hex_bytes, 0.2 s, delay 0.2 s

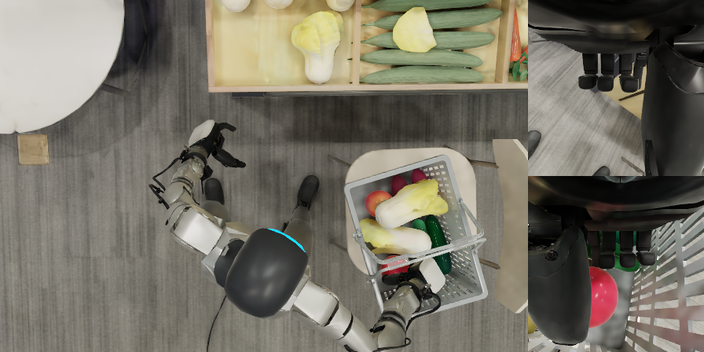R 343 1474 -359, -42 89 19, 86 32 38, 70, tips -60 64 185, -65 149 191, -53 90 120, -71 98 115, -89 105 108. L -115 1577 -19, 79 61 -7, 26 -43 -86, 107, tips -27 -42 191, -29 -165 198, -30 -90 129, -51 -94 125, -70 -101 123. Camera 1731, -2 100 -7, 100 2 0

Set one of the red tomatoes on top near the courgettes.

80A82D71A7AD71777FC65800800800800800800800800800800800800800800800800800800800800800000800800800800800800800800800800800800800800800
